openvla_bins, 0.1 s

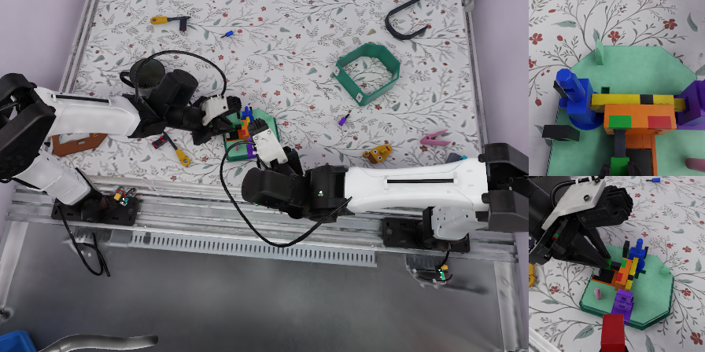R -8 -47 746, -38 -51 77, 89 -44 14, 5. L -91 -124 882, 72 7 69, 19 94 -29, 10. Camera 854, 1 -31 -95

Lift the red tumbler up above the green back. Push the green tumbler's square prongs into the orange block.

128 128 128 128 128 128 0 130 127 128 128 128 128 0
